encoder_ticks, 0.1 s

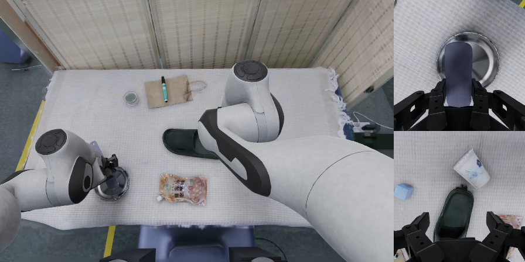R joints 7 -2 6 -138 0 136 55, 473 -143 188, 0 0 -100, -100 -4 0, 85. L joints -9 -5 18 -162 2 157 110, 362 299 85, -1 -1 -100, -52 86 -1, 35. Camera 189 -28 880, 38 0 -92, -2 -100 0
2126,2024,2120,480,2052,3593,2677,85,1947,1995,2251,201,2076,3838,3303,35

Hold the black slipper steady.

2126,2024,2120,480,2052,3593,2677,85,1953,2020,2266,194,2067,3872,3340,0
